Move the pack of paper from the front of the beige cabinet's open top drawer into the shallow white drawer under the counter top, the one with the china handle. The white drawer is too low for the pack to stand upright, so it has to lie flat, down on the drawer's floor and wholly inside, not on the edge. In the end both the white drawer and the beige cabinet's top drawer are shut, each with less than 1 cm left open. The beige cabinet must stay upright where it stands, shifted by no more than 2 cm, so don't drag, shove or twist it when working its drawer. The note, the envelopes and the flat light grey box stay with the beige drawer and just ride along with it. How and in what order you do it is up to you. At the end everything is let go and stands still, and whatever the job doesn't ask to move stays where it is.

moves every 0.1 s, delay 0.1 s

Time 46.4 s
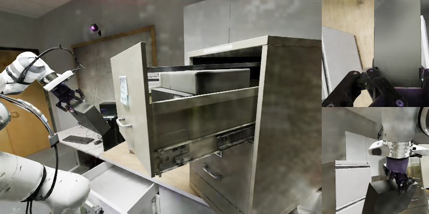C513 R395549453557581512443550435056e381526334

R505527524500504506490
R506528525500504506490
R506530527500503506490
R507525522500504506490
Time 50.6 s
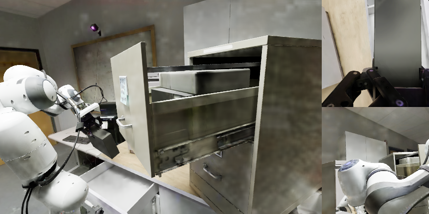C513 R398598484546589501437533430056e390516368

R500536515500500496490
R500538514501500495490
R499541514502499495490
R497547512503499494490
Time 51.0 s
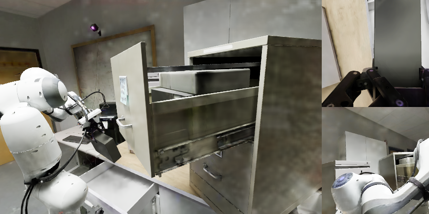C513 R398609489547588501437534430056e394516377

R496550510504498494490
R496548508505498493490
R495548505506498493490
R494548503507497492490
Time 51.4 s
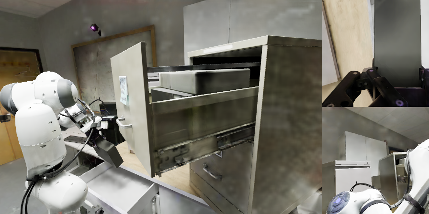C513 R398623494550586504439539431056e398517386

R493545501508497491490
R490546497509497490490
R488547495511496489490
R487544493511496490490
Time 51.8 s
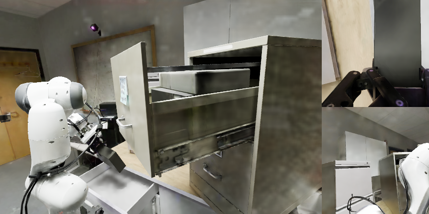C513 R398636496556582512443548433056e401519395

R486545491512495489490
R486545490512495488490
R488541490512495488490
R490542490512496487490
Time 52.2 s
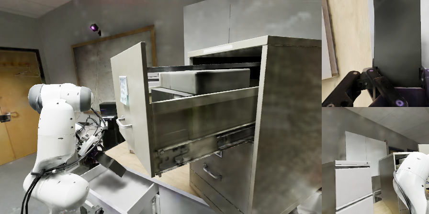C513 R395650496562575523449560438056e403523405

R492542490513496486490
R493537491512496486490
R496538496512496486490
R499538501512496487490
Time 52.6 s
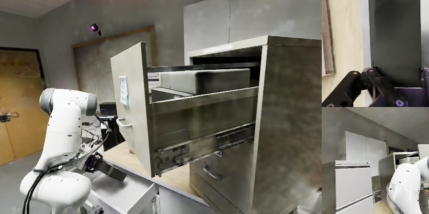C513 R393663495567567531456570444056e403530416

R499526503510496489490
R504524509509497490490
R508522514508497490490
R512519518509497489490
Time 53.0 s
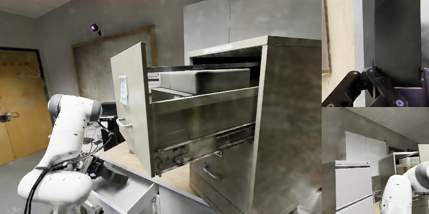C513 R394674498570561537460577449056e402539426

R512517517508497489490
R508513511507498490490
R504509507506497491490
R501505505506497491490
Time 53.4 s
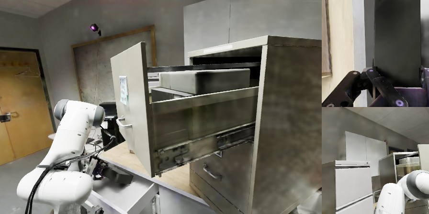C513 R400681506573555540464581454056e403547433

R500503502505496492490
R499503500505496492490
R499503496504496492490
R498504494504497493490
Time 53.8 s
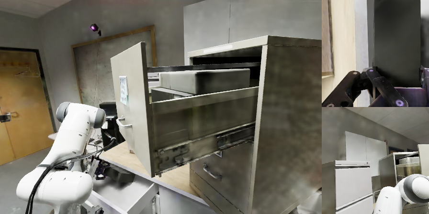C513 R402682510574552541465583457056e402550435

R497506492503497493490
R496508492503497493490
R496509491503497494490
R496508489502497494490
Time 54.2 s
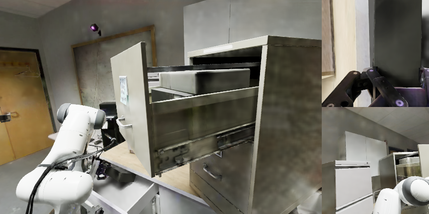C513 R403683512576550542467585458056e402552437

R496507487502497495490
R495506486501496495490
R495506486501496495490
R495506485501496495490
R495506485501496495490
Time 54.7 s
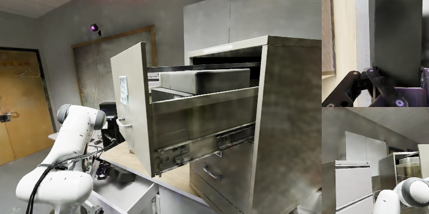C513 R403684513576549543468585459056e401553437

R495505485500497496490
R496504487499497497490
R497503489498498498490
R499502492
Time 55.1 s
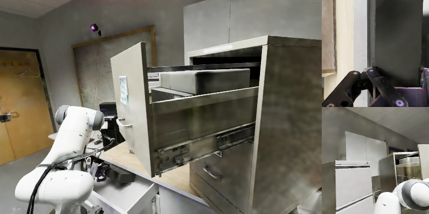C513 R402685510577545546472588461056e399554438

R500501495
R501501497
R501501497
R501501497
R501501497498500500532
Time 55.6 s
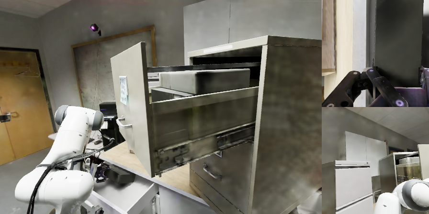C513 R402685510577545546473588460056e398553438

R501501497498500500532
R501501498498500500532
R501501500500501501525
R501500502501502502516
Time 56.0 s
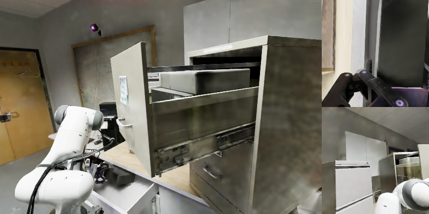C513 R402685508577545546474587458081e398553437

R500499502501502502507
R499500502
R499500502
R499500502
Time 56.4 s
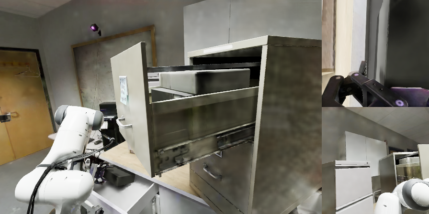C513 R402685508577545546474587458088e398553437

R499501502
R499501502
R498502502
R498502502
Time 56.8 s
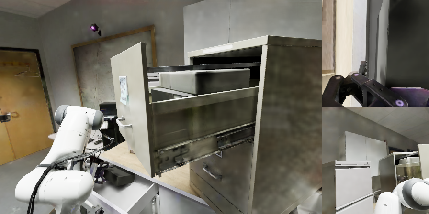C513 R402685509577545545473587459088e399553437

R500510504497500502500
R501519506494500504500
R503526507491499506500
R505531507488499506500
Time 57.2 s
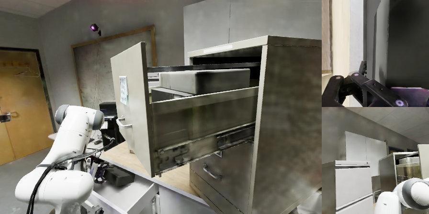C513 R402686509575549544469585458088e400553437

R505533504486500506500
R504533501485500506500
R499527495487500505500
R495521490488499504500
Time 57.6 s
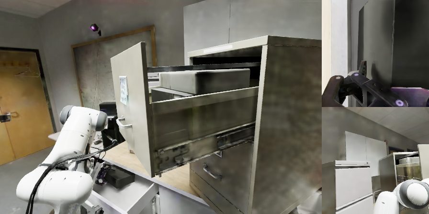C513 R402694510570561537461576448088e404555439

R492514485490499503500
R489510481490499502500
R489499479492498501500
R489490478494498500500
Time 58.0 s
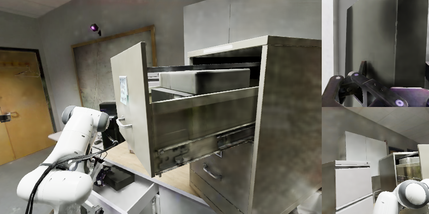C513 R399697507567566533458571443088e405555439

R492472479498498498500
R494460476500498496500
R495450472502499494500
R496444470503499493500
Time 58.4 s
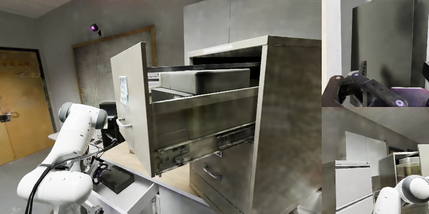C513 R395689505567567534458571444088e404549435

R500460473502499493500
R503477478500499495500
R506494482499499496500
R507504484498500497500
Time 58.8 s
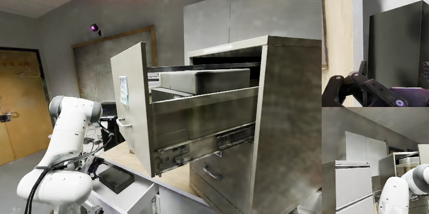C513 R393675502569563537461575446088e402540427

R505508486497500497500
R505509488497500498500
R503508491
R502506494
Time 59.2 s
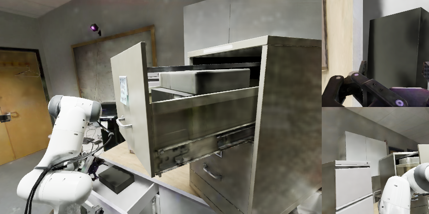C513 R394675499569562536462574445088e402539427

R501504498
R500503500
R499503501
R499503501
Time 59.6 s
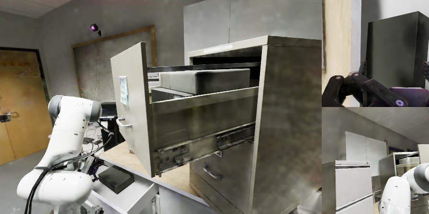C513 R395676498570562536463574444088e402539427

R499502502
R499501502
R498500503
R498500503
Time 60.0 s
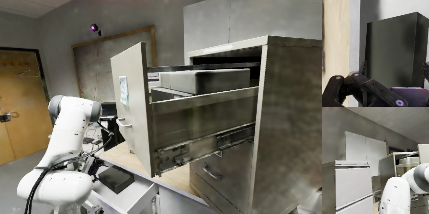C513 R395677498570562536463574444088e402540427

R499500502
hold
hold
hold
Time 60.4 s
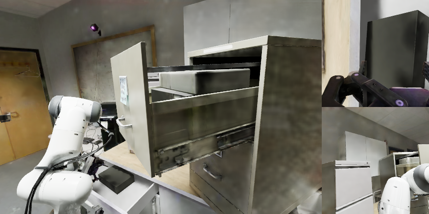C513 R394677498570562536462574444088e401540427

R489493493501500500500
R478486486502499501500
R468478479503499501500
R473478482503499501500
R474473480504498501500
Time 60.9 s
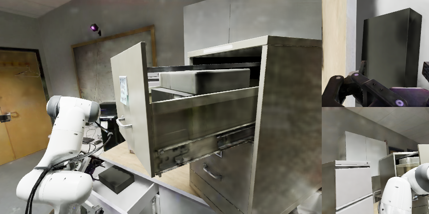C513 R388676495569563536462574444088e399539426

R476471477505498501500
R474469473505498502500
R470472468506498501500
R469476466507497501500
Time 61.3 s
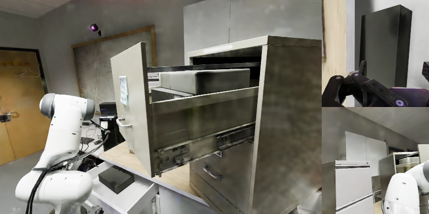C513 R377670490567564538461574445088e395536422

R474481469507497500500
R476492468507497500466
R478501468507497499466
R481505471507497499469
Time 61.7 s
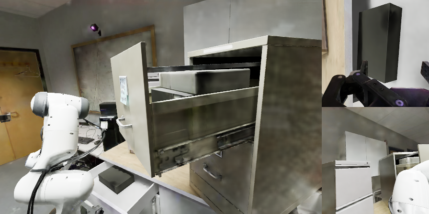C513 R367667482566562543463576447080e390534419

R481514470507496499460
R480522471508496499460
R479528472508495498465
R485523483507495499474
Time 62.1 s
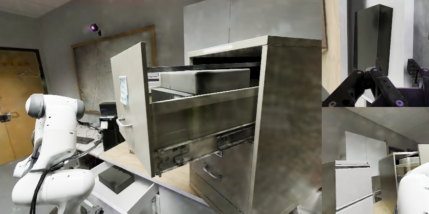C513 R361671473566558548466580450043e384536420

R487529489507495499462
R488534494509496499471
R490531498508496499480
R494537505508497498490
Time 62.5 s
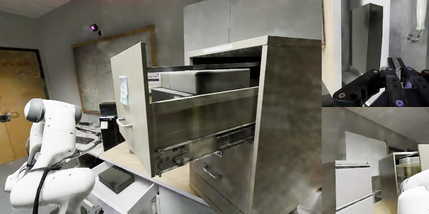C513 R357679466566553553470583454006e378543424

R499541513508497498500
R504536520507498499500
R506530522506499500500
R507518522504499501500
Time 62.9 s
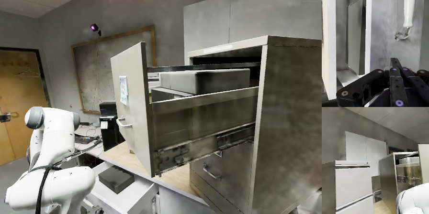C513 R358689468567548557474587458000e372552429

R505508522504498501500
R505502522503498502500
R505500521503498502500
R510500528502498502500
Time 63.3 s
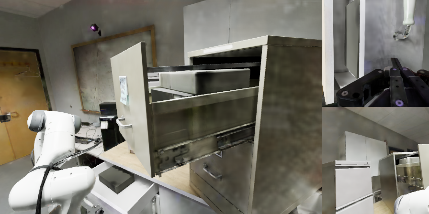C513 R360693472568546557475588459000e371556432

R514500535502497502500
R521499544502497503500
R525499551501497503500
R521499544500497502500
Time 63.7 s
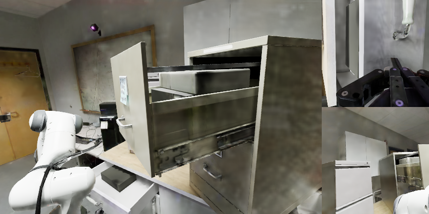C513 R364693477568545558475589461000e373557433

R523498545500497502500
R523498546499497502500
R524498547499497502500
R526497550499497503500
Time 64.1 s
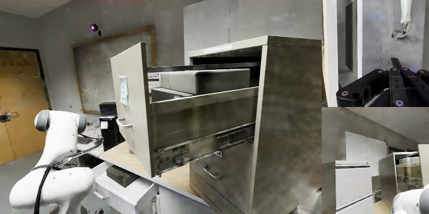C513 R371693488568545558475589462000e377557435

R528496552500497503500
R529496553500496502500
R522496541500496502500
R522496541499496502500
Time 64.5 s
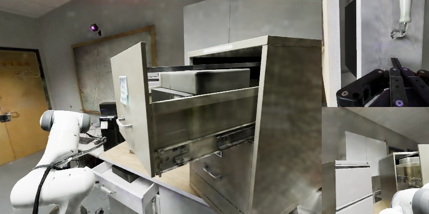C513 R379694500568545558474589462000e382557437

R522496542499496502500
R525496546499496502500
R520496539500496502500
R522496542500496501500
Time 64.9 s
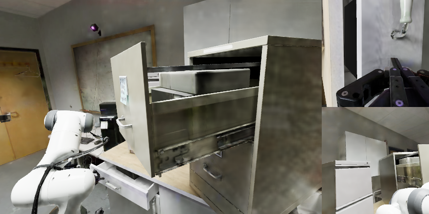C513 R385693509568546557473588461000e386558438

R524497544500497501500
R525499547500497501500
R528499551500497501500
R529499552500496501500
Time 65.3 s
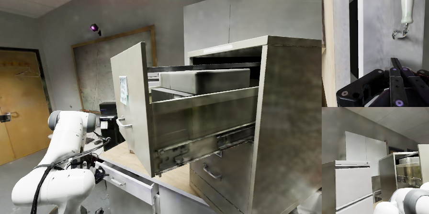C513 R392693519568546557473588461000e389559439

R524499545500496501500
R521499541501496501500
R518500536500496501500
R514501530500496501500
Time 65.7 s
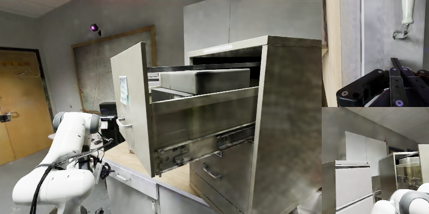C513 R398692528568546557473588461000e392561441

R512501527500496501500
R510501525500496501500
R509501523500496501500
R507501520500496501500
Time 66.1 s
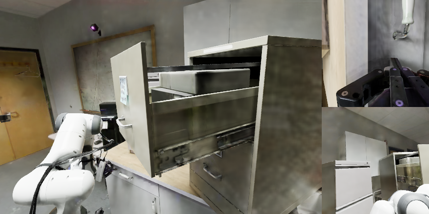C513 R401692533568546557473588461000e394562442

R509500522500496501500
R511500525500496501500
R512500527500497501500
R514500529500497501500
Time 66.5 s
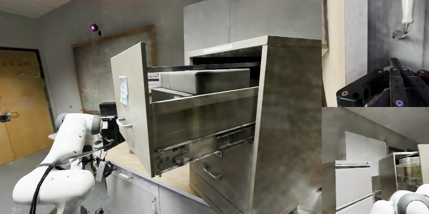C513 R401693533568546557474588461000e394563442

R514499529501497501500
R514499528501497501500
R515498528501497501500
R515498528501497501500
R515498528501497501500
R515498528501497501500
R515498528501497501500
R515498528501497501500
R507492517
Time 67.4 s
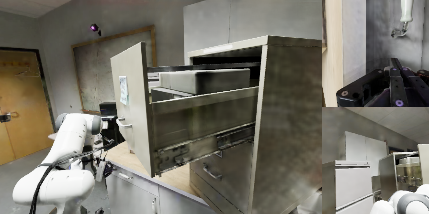C513 R401693533567547557473588460000e394563442

R498487506501499500500
R494484499
R487475485500500500500
R481466471500501500500
R481457456499503500500
R484451447498504499500
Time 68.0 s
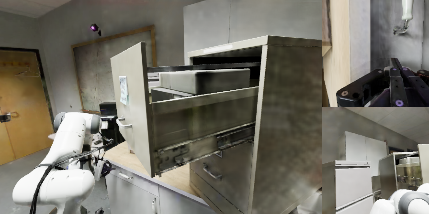C513 R398689531568546557473588461000e393560440

R494443443497505499500
R502439442497505499500
R512433442497506499500
R518430441497506499500
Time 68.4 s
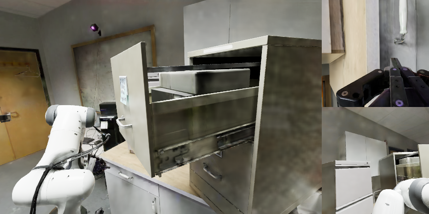C513 R394675516573547550470588462000e391547431

R516446455498504499500
R518445454498504499500
R520444452498505499500
R522439446497506499500
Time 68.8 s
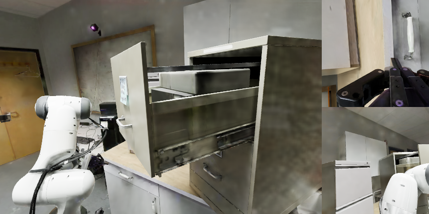C513 R396661506576547545469587463000e392535420

R523432444497506499500
R519447457498503499500
R520446456499503498500
R522446452499504498500
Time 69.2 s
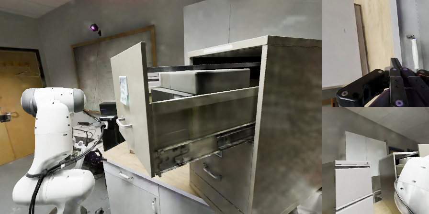C513 R400646494580547537466586463000e393524405

R524441447498505498500
R526434444499505498500
R522448457500503498500
R523448456501502498500
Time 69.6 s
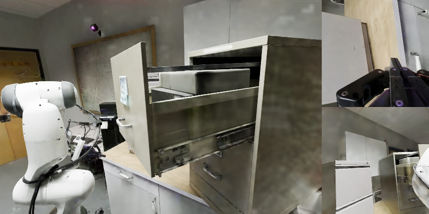C513 R404631482582548531464586463000e394518387

R525448453500503498500
R527443447500504498500
R528437444500504498500
R529435442501503498500
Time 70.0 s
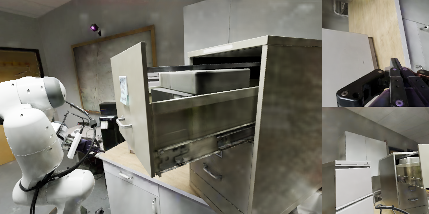C513 R409617470584548525462585464000e396516366

R531436441502503499500
R533438440502502499500
R534441441502502499500
R534443441502502500500
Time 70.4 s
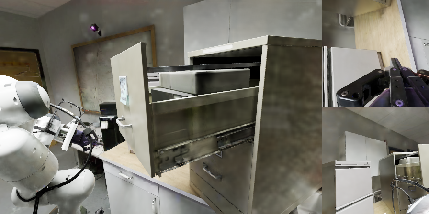C513 R415598455586547521461586466000e400520340

R534445442503502500500
R534446442503502501500
R535447443503501501500
R534448443503501501500
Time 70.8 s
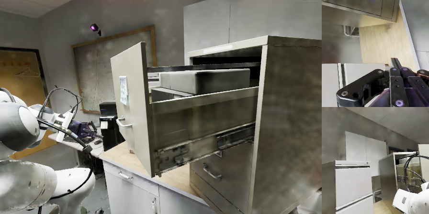C513 R422580440586547518460586468000e408532318

R534450443503501501500
R533450444503502500500
R533449446503502500500e517558462
R533446447503502499500e513552469
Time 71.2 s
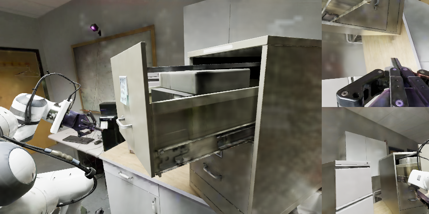C513 R431563421585549517457585470000e415550302

R533443449504502499500
R533441449504503498500
R533440449504503498500
R533440450503504497500
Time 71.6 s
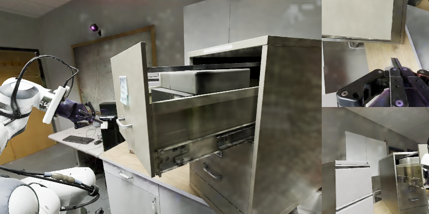C513 R438550408584551517454585472000e418561296

R533441451503504497500
R535446460502504497500
R537450467502504497500
R533462480501505497500
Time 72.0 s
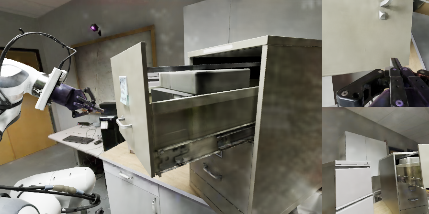C513 R446535395584551517454585475000e420567294

R527472489501505497500
R521480494500505496500
R517483496500505495500
R515483498500504495500
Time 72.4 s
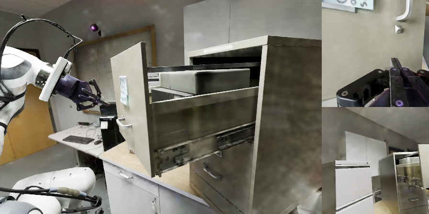C513 R453529392583553517452584475000e421567294

R514483499500504495500
R514482500500504495500
R513482501501504495500e496492502
R511483501501504495500e495492502
